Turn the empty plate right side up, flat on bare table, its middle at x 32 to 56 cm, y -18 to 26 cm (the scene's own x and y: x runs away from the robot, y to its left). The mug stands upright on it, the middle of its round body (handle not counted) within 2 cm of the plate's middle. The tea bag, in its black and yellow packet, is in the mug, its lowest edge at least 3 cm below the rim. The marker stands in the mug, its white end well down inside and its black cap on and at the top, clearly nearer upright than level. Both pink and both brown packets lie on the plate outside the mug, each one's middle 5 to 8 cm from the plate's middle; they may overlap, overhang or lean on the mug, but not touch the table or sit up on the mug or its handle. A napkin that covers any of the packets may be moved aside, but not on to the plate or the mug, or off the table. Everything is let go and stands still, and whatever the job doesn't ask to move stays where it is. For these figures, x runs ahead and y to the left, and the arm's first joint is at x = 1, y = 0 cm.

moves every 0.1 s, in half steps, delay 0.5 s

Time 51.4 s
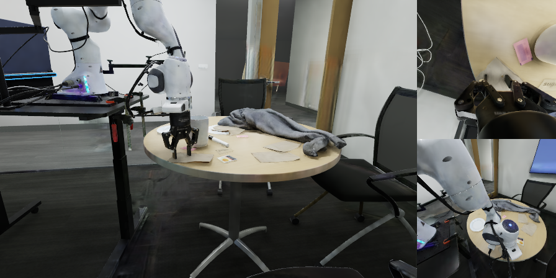C517 R476586461501600499584500554055e424429506

hold
hold
hold
hold
hold
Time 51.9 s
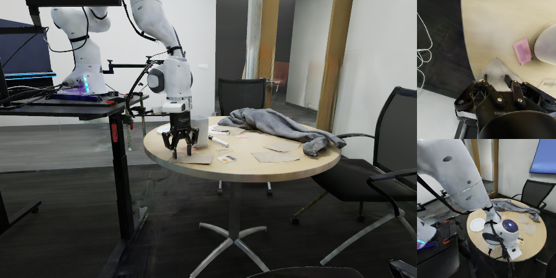C517 R477586461501600499584500554055e424429506

hold
hold
hold
R497498499
R497492499
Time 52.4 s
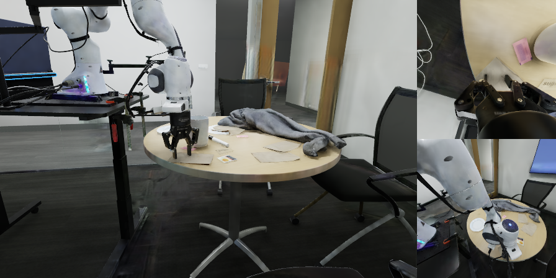C517 R477585461501600499585500553055e425429507

R498480501500500500504
R498468501
R511454498500500500505
R522442498
R546436497
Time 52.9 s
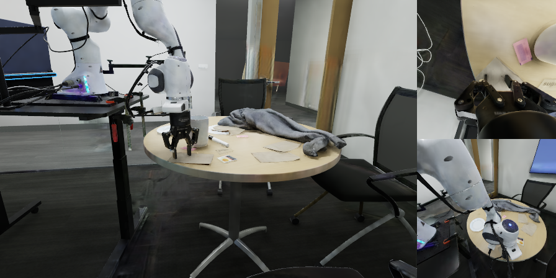C517 R477585461501600499584500554055e425429507

R566436496504500502500
R584448494505502504508
R593462490505502504508
R594474488502504503506
R595492482502504503505
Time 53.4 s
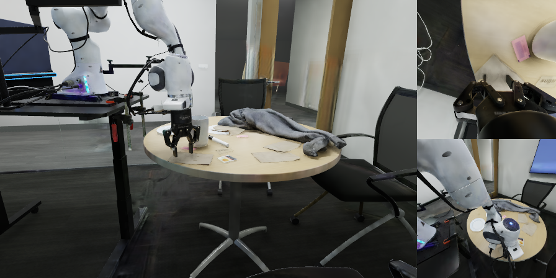C517 R479582460502600498584500554061e425428508

R596508479500504504505
R595516475500504504505
R572516476
R565518475498504504500
R558518475498504504500
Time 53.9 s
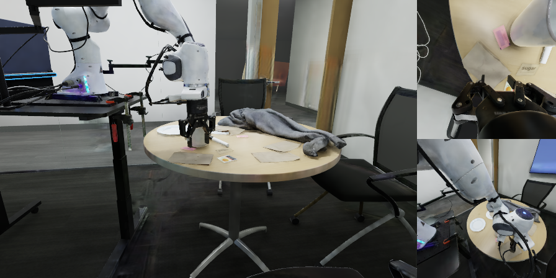C517 R494574459501600500583499556069e427428511

R553514476498506504500
R549512476498506504500
R534508479497506502500
R527508478495504503500
R520508480496504505500
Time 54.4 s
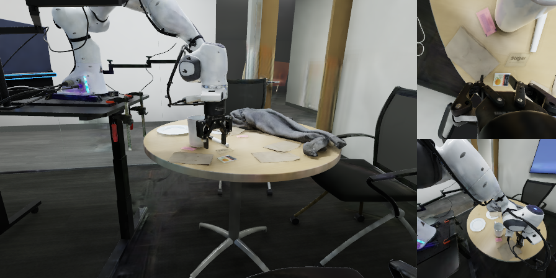C517 R508575458501600502583498556074e430439511

R519508481496504505500
R519506481496506505500
R518506479496506505500
R512508481496506505505
R509510480495506503505
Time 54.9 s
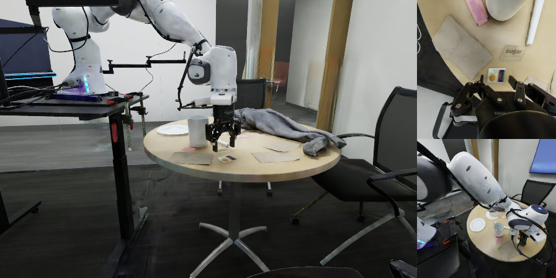C517 R515578457501600502582498556074e431448511

R503508482495506503500
R500504481495506503500
R498498482496506505500
R496494483496506505500
R496492483496506505500
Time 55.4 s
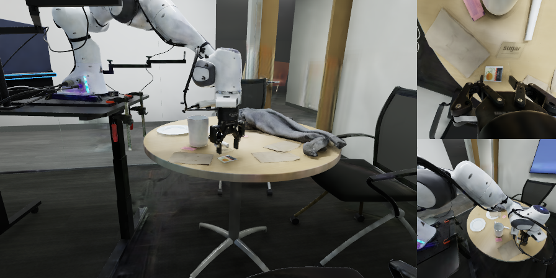C517 R519580457501600503582498557077e431455511

R494492483496506505500
R495494484497504502500
R496498490
R497500495
hold
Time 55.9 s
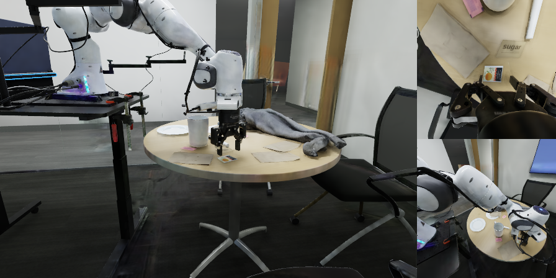C517 R520581457501600502583498556079e431457511

hold
hold
hold
hold
hold
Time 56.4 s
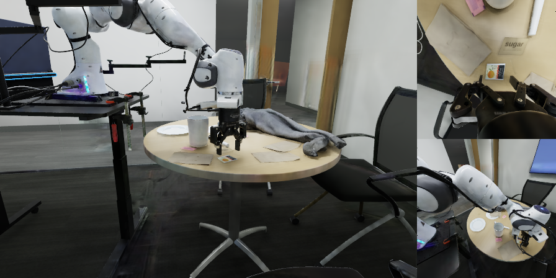C517 R519580454499600500584501555079e431458511

hold
hold
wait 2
R499504503
R500510504
R500514507499502498500
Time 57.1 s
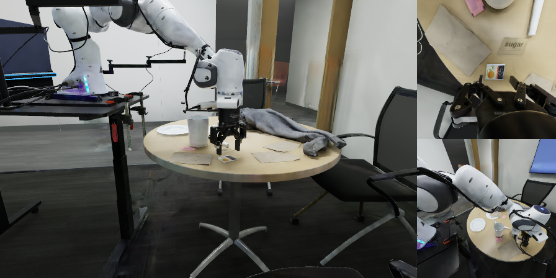C517 R519580455499600501584500555079e431458511

R500520507
R500522507
R501522509
R502522506
R502522503
R504520502
R507520500
R509518499
